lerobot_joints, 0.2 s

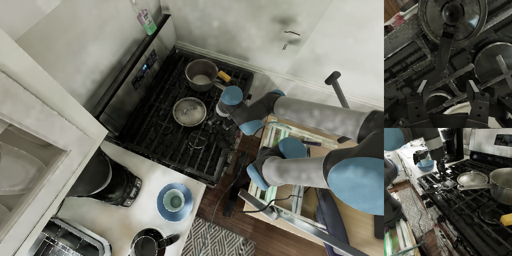R joints -212 -106 144 -136 -91 180, 345 -63 112, 10 -9 -99, 52 85 -3, 50. Camera 297 397 967, 16 -39 -90, -92 -39 0
{"j1.pos": -211.7, "j2.pos": -105.7, "j3.pos": 143.9, "j4.pos": -136.2, "j5.pos": -91.5, "j6.pos": 179.8, "grip.pos": 59}

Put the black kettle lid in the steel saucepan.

{"j1.pos": -212.5, "j2.pos": -109.2, "j3.pos": 148.5, "j4.pos": -138.0, "j5.pos": -91.9, "j6.pos": 190.4, "grip.pos": 59}
